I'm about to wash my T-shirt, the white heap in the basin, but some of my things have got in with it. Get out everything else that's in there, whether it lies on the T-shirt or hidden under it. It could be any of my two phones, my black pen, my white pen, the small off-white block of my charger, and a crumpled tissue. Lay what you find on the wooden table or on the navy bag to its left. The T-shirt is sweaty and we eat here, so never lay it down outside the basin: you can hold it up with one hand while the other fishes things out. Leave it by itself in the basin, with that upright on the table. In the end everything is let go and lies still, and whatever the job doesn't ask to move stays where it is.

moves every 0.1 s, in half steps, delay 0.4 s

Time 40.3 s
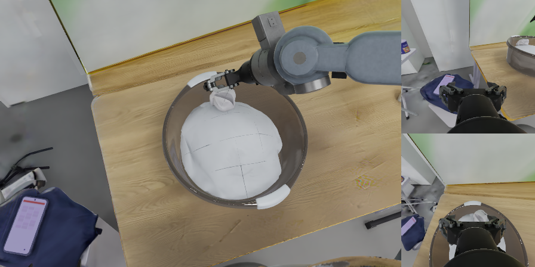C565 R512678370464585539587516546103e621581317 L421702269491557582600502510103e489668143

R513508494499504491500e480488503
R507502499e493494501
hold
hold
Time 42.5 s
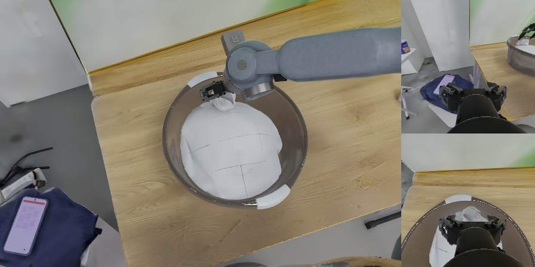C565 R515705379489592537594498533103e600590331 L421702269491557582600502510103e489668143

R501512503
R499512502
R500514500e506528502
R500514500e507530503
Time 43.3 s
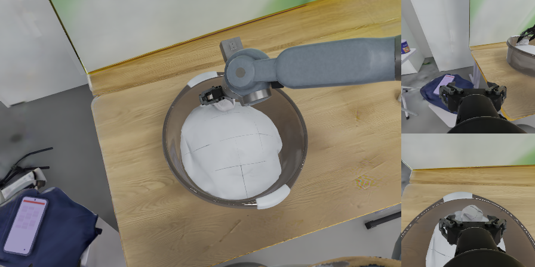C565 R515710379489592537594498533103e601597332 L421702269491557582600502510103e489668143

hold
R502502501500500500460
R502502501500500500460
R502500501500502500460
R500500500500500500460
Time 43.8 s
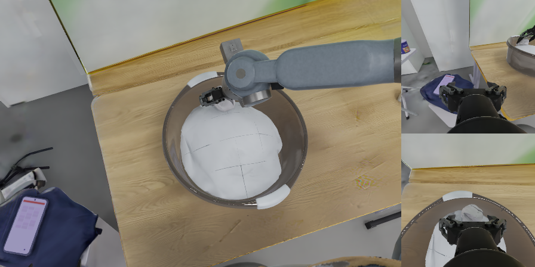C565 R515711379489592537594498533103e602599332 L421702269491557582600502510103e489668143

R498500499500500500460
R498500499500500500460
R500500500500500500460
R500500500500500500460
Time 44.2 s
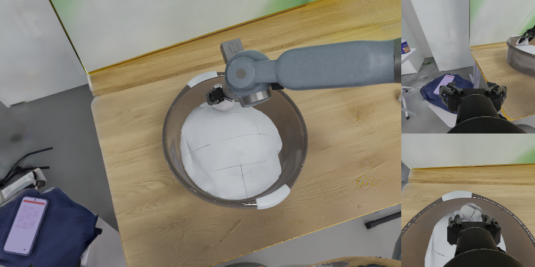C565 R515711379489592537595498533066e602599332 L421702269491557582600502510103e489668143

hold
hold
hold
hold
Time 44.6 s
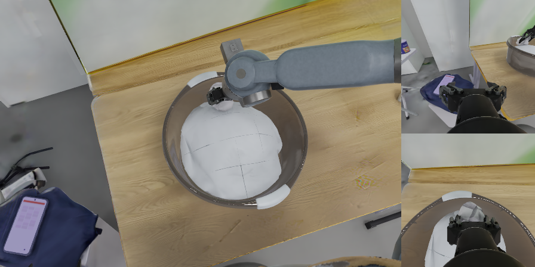C565 R515711379489592537595498533061e603598332 L421702269491557582600502510103e489668143

R504456480
R507414462
R503386454
R506388453
R540408481e565486466
R566424512e582502457
R577462533
R561484537
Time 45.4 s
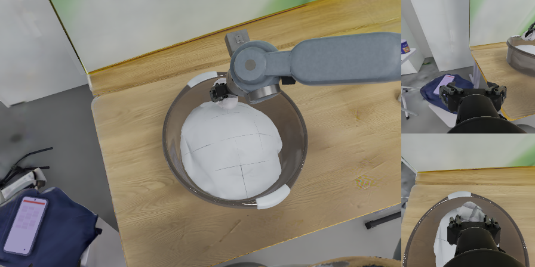C565 R517698374490592537595498532061e607593329 L421702269491557582600502510103e489668143

R559498541
R544498530
R541496532
R549498535
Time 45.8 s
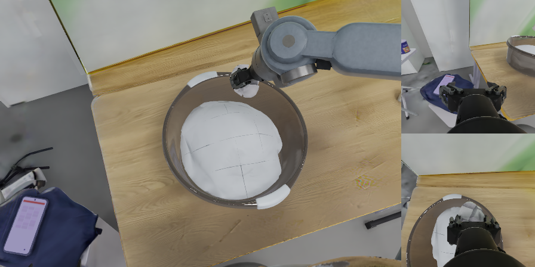C565 R528683374489592537595498533061e621592321 L421702269491557582600502510103e489668143

R566500546
R544498530e515490484
R541498532e510486485
R552496538
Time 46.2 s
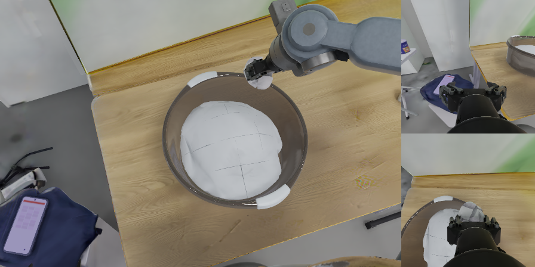C565 R538683381489592537594498533061e627594317 L421702269491557582600502510103e489668143

R566498546
R546498531
R543496532e487438488
R552500538e477420488
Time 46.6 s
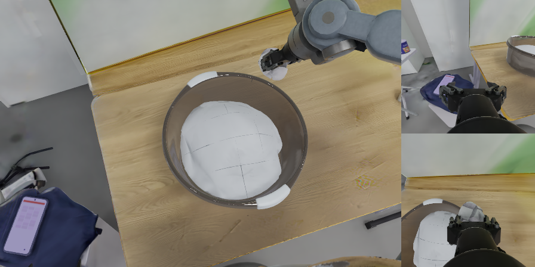C565 R548683388489592537594498533061e632593313 L421702269491557582600502510103e489668143

R572496551
R551496535
R543512528e482470501
R546528531e476472506
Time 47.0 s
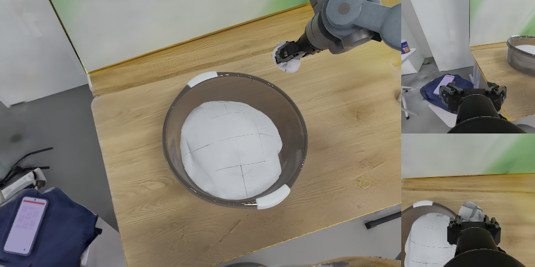C565 R557684394488593536594499534061e632587310 L421702269491557582600502510103e489668143

R563532542
R542520530
R527536517e474490516
R524556516e464488525
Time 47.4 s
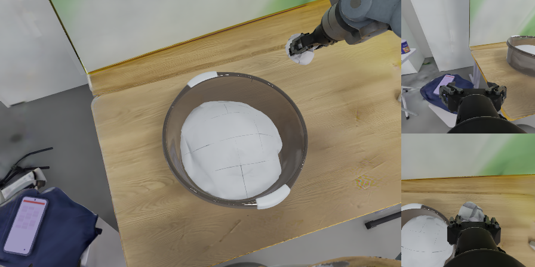C565 R567686401488592537594499533061e630580309 L421702269491557582600502510103e489668143

R534570518
R525548512
R515550506e469502524
R505558509e460502531
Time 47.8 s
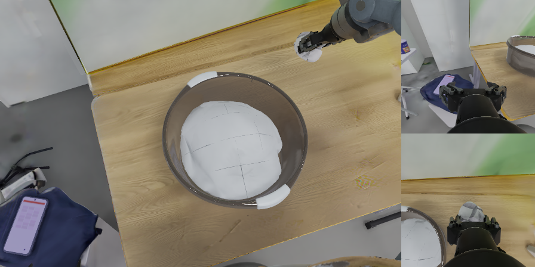C565 R573691406488592538595499533061e627578311 L421702269491557582600502510103e489668143

R514576503
R513554501
R509550504
R501548509e470518527
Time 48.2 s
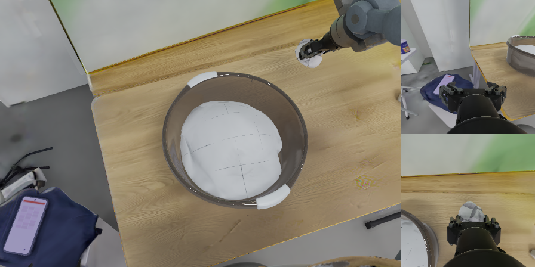C565 R577703410488592538594498533061e621579316 L421702269491557582600502510103e489668143

R506554502e468518526
R508544501
R507532503
R502526501
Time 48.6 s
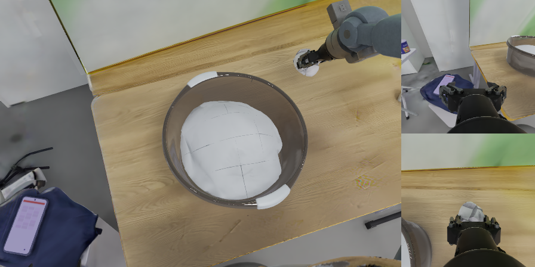C565 R579713410489592537595498532061e617583320 L421702269491557582600502510103e489668143

R497518503
R497518501
R499514502
R500512500
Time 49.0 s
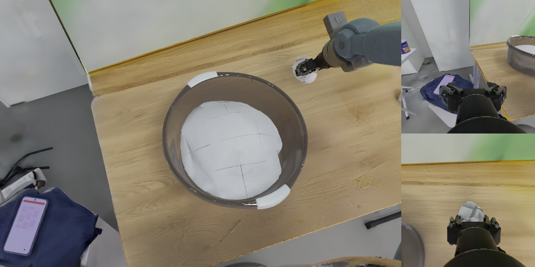C565 R580723411490592537595498532061e613587324 L421702269491557582600502510103e489668143

R497510501
R497510501e486502507
R497510501e486502507
R502508501
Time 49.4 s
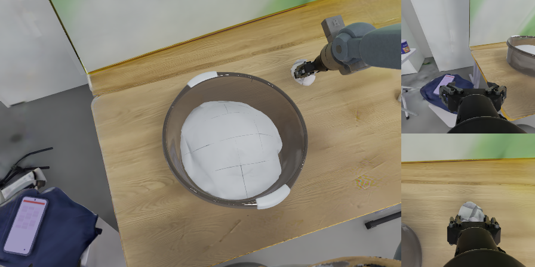C565 R580726411490592537595498532061e612589325 L421702269491557582600502510103e489668143

R503506499
hold
hold
hold
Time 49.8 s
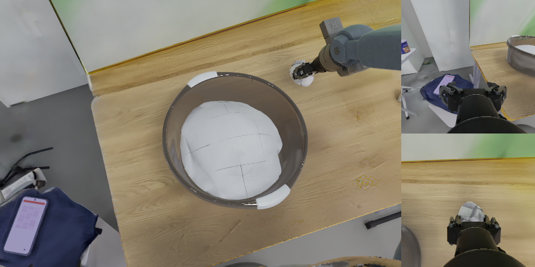C565 R580728411489592537595498533061e610589327 L421702269491557582600502510103e489668143

R500496500498500499540
R500492500498500499540
R500490500500500500538
R499488502500500500519
R498476499500500500506
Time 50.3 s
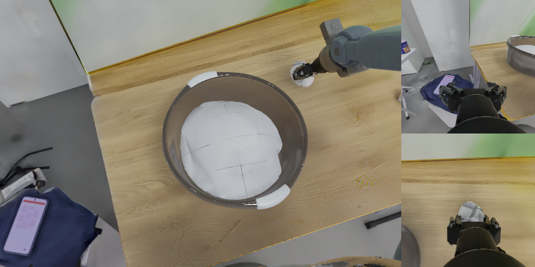C565 R580729411489592537595498532063e610589327 L421702269491557582600502510103e489668143

R501462498
R500430494
R501410487
R497394471
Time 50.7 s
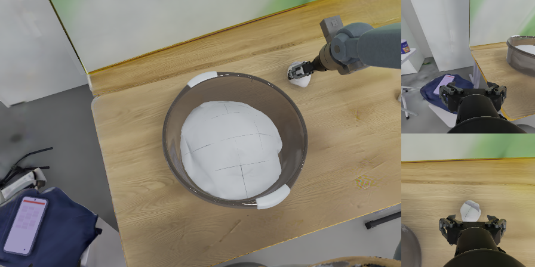C565 R580727411490592537595498533103e610588326 L421702269491557582600502510103e489668143

R497394449e529420438
R496398436e526418431
R496398434
R495438459
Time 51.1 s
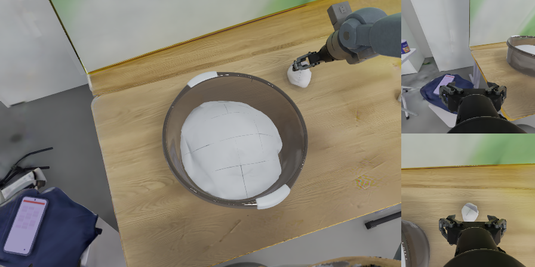C565 R580712410490592537595498532103e614579320 L421702269491557582600502510103e489668143

R494480483e501484486
R501506492e494494500
hold
hold
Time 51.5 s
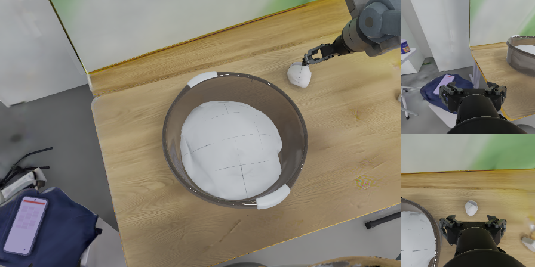C565 R580692399490592537595497532103e619565308 L421702269491557582600502510103e489668143

hold
hold
Le496500499
L494502498497502503500e489496496
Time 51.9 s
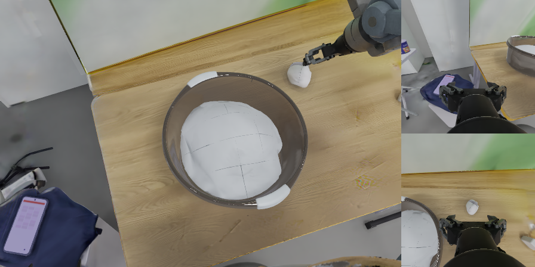C565 R580691398490592537595498532103e620564306 L421702269491557582600502510103e489668143

L490504494495506507500e474492490
L484506491492510510500e463488485
L479508487489514511500e448484484
L475504488488516514500e436478481
L467506487487518516500e428470480
L463504490486522520500e417464482
L459502490483524521500e406458486
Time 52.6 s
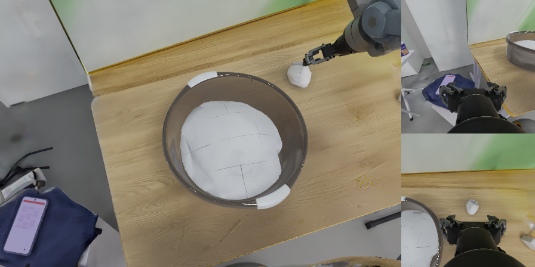C565 R580692398490592537595498532103e620564306 L419702268493559580600507504103e482666141

L457498494480526522500e398452491
L453494499481530525500e390446499
L452490507481532527500e387440509
L452486513479534526500e382434520
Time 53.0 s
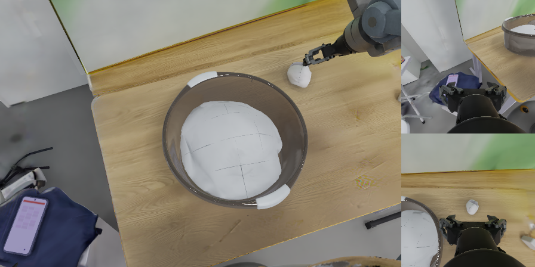C565 R580692398490592537595498532103e620564306 L412703266496566575597519489103e466660138

L456480523479538526500e377428533
L457476532480538529500e381424545
L463474543480540529500e384422559
L473470556480544529500e385420577
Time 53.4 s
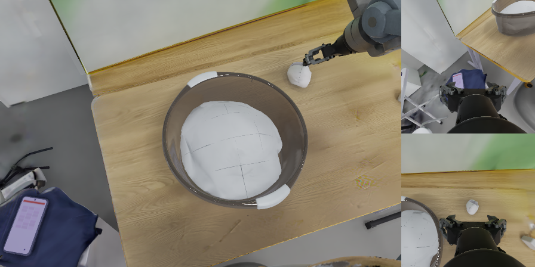C565 R580692398490592537595498532103e620564306 L404701267499575566587533464103e444649139

L481468570480544529500e390420592
L492468579480546529500e399422606
L506468588481548527500e411424620
L522470597483548526500e424428631
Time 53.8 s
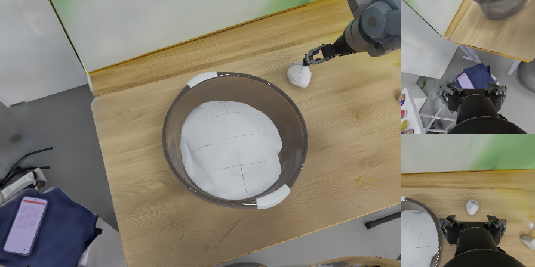C565 R580692398490592537595498532103e620564306 L396695275501584554565541436103e420633149

L538472604483548526500e439436641
L559480605484550524500e452444653
L573480609487550523500e469448658
L587484606487550521500e485458660
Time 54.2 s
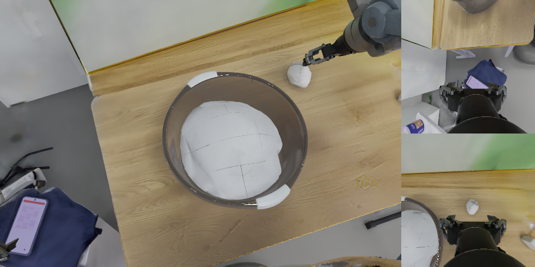C565 R580692398490592537595498532103e620564306 L396688293499591542531540414103e400618172

L605488604488550519500e499466663
L620494598489550517500e514476663
L632498590490548515500e529484658
L642502581490546513500e542492653
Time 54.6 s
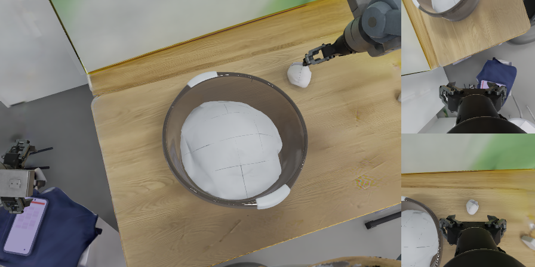C565 R580692398490592537595498532103e620564306 L407684312497594534496534406103e391607199

L649506568493546512500e554498644
L656508556494544510500e563504633
L657508543494542510500e571508623
L657508533494540509500e576512612
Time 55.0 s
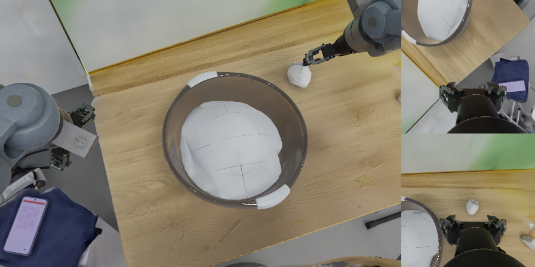C565 R580692398490592537595498532103e620564306 L435682334496596527455522413103e395601235

L653508522495538507500e577516598
L646508511496536505500e578518585
L639506504497532503500e576518574
L628506497497528501500e572518561
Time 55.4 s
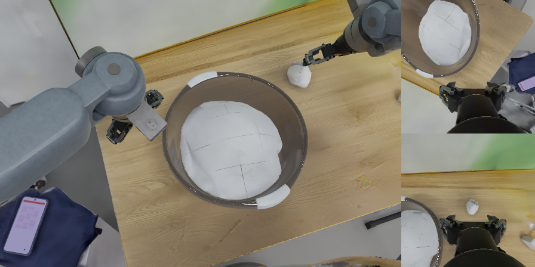C565 R580692398490592537595498532103e620564306 L463683344496597524431514429103e406601260

L614504494497526501500e568516551
L597504489497522501500e561514542
L582502488499518502500e551512533
L565502489499514502500e542512525
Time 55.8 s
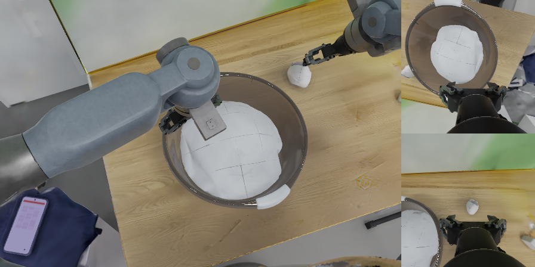C565 R580692398490592537595498532103e620564306 L496685347498598521413509451103e423605279

L549500491498510499500e530508516
L525500497e516506509
L509500499e506502502
hold
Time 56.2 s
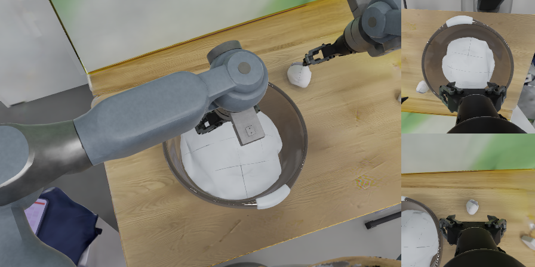C565 R580692398490592537595498532103e620564306 L515685344500598520407508464103e435607287

hold
hold
hold
L502530505503500503468
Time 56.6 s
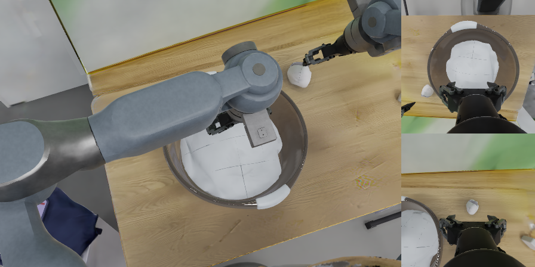C565 R580692398490592537595498532103e620564306 L520685344501598520406508467103e438608289

L504558510509500506468
L505562504507502505476e517488507
L503558503507502505493e519480507
L497550512510500506500
L500550506507500505500
L502536501503500503500
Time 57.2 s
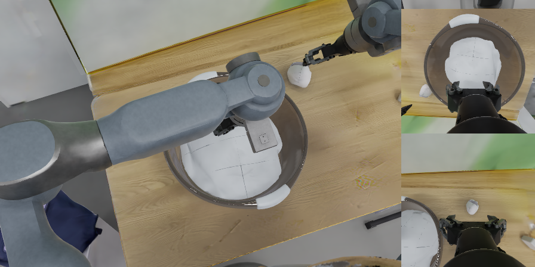C565 R580692398490592537595498532103e620564306 L521693345499597523406507467076e440610290

L503528503
L501526507
L498524506
L499514504
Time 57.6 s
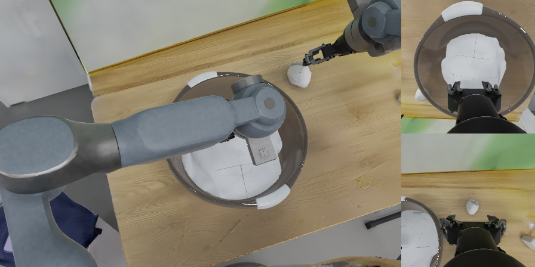C565 R580692398490592537595498532103e620564306 L521702346496596528405506468072e443610291

L499512504
L500514504
L499516504
L499514504
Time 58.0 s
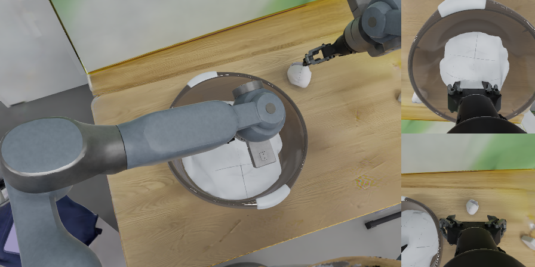C565 R580692398490592537595498532103e620564306 L521706347496596528405505468072e444612292

L499516504
L497518503
L497514501
L497512497
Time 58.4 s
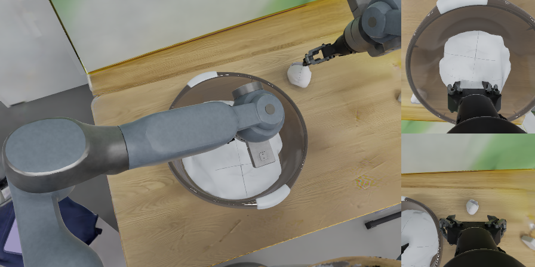C565 R580692398490592537595498532103e620564306 L522708348496596529406506468072e445613292

L497510497
L497510497
L497510497
L495510496
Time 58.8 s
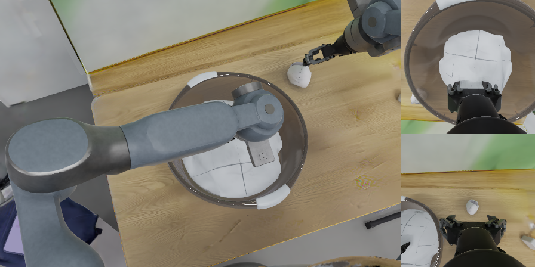C565 R580692398490592537595498532103e620564306 L522709349496596529406506468072e445614292

L496510494
L498510495
L497510497
L495510496
L496510494
L498510495
L497510497
L495510496499500502460
L496510494499500502460
L496510494497500501460
L496510494497502501460
L497510492497502501465
L497512492497500501478
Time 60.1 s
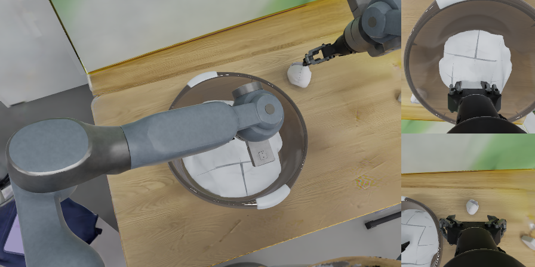C565 R580692398490592537595498532103e620564306 L522709350496595530406506468055e445614292

L495510491497500501488
L497510492497500501488
L497510492497500501488
L497508492
